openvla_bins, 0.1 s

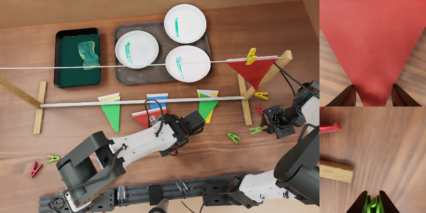R 375 75 807, -17 33 93, 30 91 -27, 12. L 39 139 824, 1 31 95, 87 -47 14, 35. Camera 853, 0 -32 -95

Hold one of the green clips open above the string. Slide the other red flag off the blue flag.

113 124 119 137 124 118 0 117 129 123 137 129 129 57
